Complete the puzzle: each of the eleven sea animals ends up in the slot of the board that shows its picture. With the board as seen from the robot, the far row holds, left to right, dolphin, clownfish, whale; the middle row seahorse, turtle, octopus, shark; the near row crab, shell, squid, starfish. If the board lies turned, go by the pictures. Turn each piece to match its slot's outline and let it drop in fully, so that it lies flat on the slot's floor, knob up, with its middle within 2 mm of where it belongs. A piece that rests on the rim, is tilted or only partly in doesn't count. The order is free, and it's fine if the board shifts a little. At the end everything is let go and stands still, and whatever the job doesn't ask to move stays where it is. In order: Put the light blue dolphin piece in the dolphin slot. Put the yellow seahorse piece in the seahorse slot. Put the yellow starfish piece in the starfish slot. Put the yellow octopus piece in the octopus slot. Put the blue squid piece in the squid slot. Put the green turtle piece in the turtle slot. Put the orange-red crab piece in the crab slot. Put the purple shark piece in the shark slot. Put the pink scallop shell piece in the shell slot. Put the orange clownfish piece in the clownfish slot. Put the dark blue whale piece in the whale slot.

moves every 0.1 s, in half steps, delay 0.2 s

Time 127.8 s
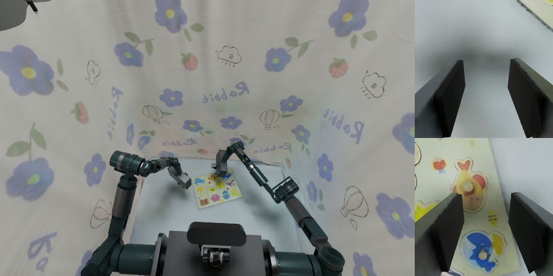C552 R515796406476597506499494600034e591738340 L460793380500600501576500435033e443650332

hold
hold
hold
hold
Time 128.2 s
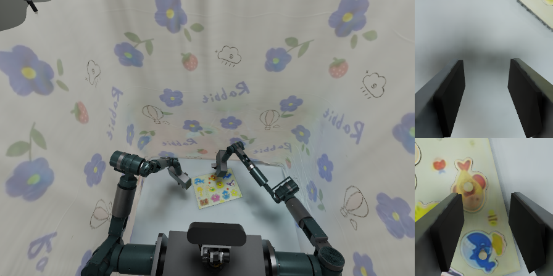C552 R515796406476597506499494600034e591738340 L460793380500600501576500435033e443650332

done
